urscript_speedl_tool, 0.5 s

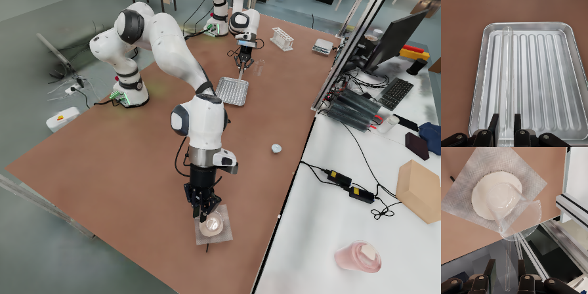R -20 621 192, -4 79 -61, 75 -38 -54, 28. L 191 766 1179, -14 78 -61, -98 -1 22, 18. Camera 853, 6 81 59, 100 -7 0

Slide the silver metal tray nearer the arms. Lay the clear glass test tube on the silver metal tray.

speedl(in_tool([0.000, 0.000, 0.001, 0.00, 0.00, 0.00]), a=5) # right
rq_move(172) # right
speedl(in_tool([-0.002, 0.015, 0.084, 0.00, 0.00, 0.00]), a=5) # left
rq_move(255) # left
